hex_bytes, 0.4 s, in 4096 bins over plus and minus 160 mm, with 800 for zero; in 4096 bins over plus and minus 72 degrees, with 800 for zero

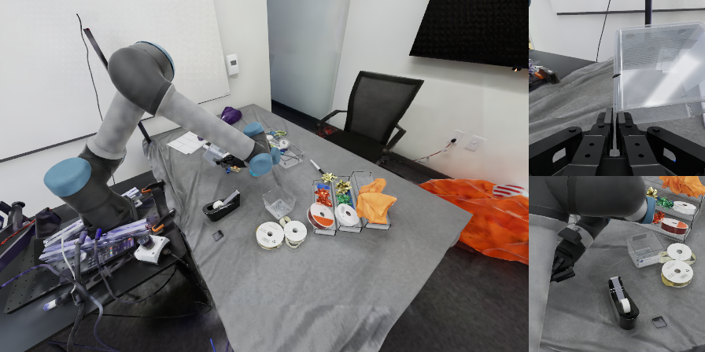R -250 537 709, -92 27 30, 33 8 94, 3. Camera 627, -4 67 74, 100 6 0

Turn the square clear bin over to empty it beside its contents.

8D77C187478C57D809FEA
